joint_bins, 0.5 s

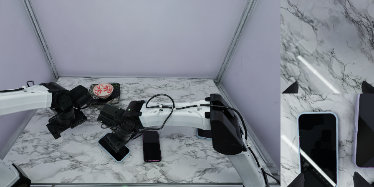R joints 71 129 108 -51 10 22, 194 78 64, 28 25 -93, 73 -68 3, 67. L joints -35 85 59 -62 -19 -81, 238 298 89, 23 25 -94, 72 -69 -1, 89. Camera -180 -1 645, 76 -1 -65, 0 -100 1

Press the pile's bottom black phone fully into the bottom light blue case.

128 119 117 124 128 128 233 128 128 128 128 128 128 242
